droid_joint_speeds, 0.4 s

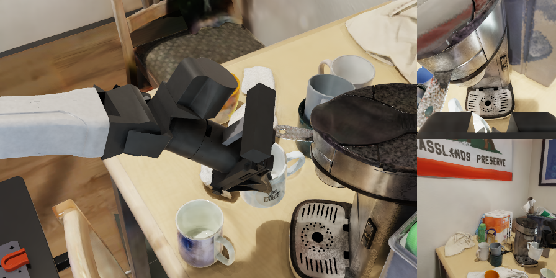R joints -5 105 86 -17 19 28, 507 -79 203, 74 -39 -55, -58 -79 -21, 9. Camera 217 -438 805, 32 59 -74, 88 -48 0

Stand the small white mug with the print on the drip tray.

[-0.30, 0.21, -0.03, 0.32, -0.38, -0.19, 1.00]
